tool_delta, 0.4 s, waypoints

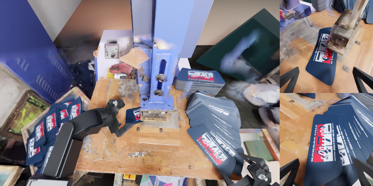R 327 543 63, -31 55 77, 84 -22 49, 99. L -65 518 250, 69 58 43, 50 5 -87, 99. Camera 595, -1 81 58, 100 2 0

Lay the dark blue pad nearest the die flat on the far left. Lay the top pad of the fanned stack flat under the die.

R493498502500497501499 L496479529480492508500
